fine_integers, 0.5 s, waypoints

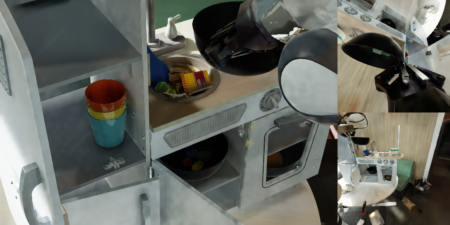R 501 49 197, 70 10 -70, -29 94 -16, 7. Camera -43 503 670, 63 -43 -65, -57 -82 0
50103,4923,19712,-4316,23112,-426,680

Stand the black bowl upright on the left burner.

65967,-8244,13190,-1630,23356,-1836,17
